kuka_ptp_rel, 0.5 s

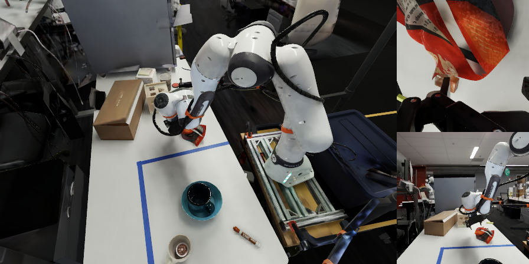R joints -12 31 -22 -121 -39 148 77, 432 -388 77, -23 -45 -86, 92 17 -34, 85. Camera 469 434 899, -11 -66 -74, -99 17 0

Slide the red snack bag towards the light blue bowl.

PTP_REL {A1 -0.07, A2 -0.01, A3 -0.10, A4 -0.17, A5 0.06, A6 0.28, A7 -0.39}
GRIP(84.6)
